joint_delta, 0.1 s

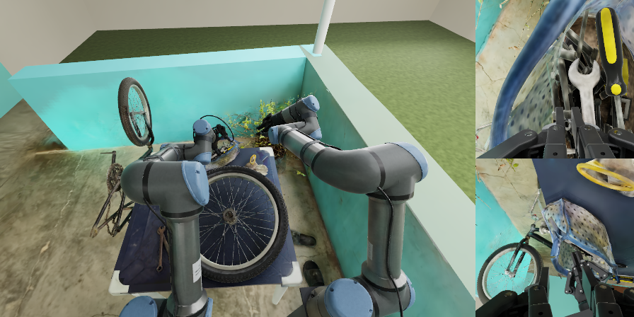R joints -80 -123 -82 -36 128 114, 761 -144 230, 28 67 -69, -96 18 -21, 34. L joints -94 -129 -85 -30 84 -306, 787 93 89, 43 -13 -89, -80 -52 -30, 9. Camera -88 15 969, 67 -4 -74, -7 -100 -2

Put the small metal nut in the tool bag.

R500500500500500500501 L500494502504501500493
